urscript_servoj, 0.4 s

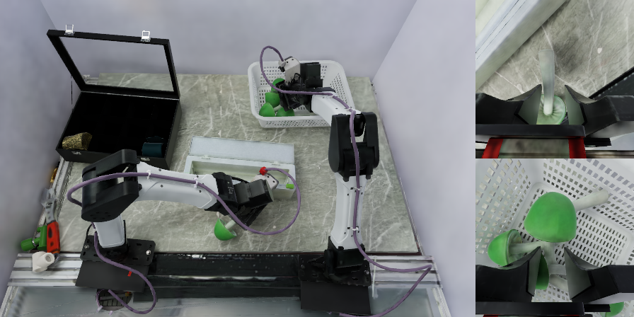R joints 12 129 97 -10 -13 -20, 564 -162 72, 66 37 -66, 56 -82 10, 41. L joints -73 102 63 -30 -13 -31, 128 -38 47, 32 -27 -91, -63 -78 1, 41. Camera -191 -28 939, 50 2 -87, 8 -100 2
servoj([0.2044, 2.2559, 1.6902, -0.1813, -0.2291, -0.3484]) # right
rq_move(137) # right
servoj([-1.2702, 1.7829, 1.1040, -0.5195, -0.2355, -0.5496]) # left
rq_move(135) # left

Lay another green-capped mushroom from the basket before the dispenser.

servoj([0.2095, 2.2872, 1.7226, -0.1750, -0.2302, -0.3528]) # right
rq_move(134) # right
servoj([-1.2657, 1.8186, 1.0935, -0.4970, -0.2386, -0.5528]) # left
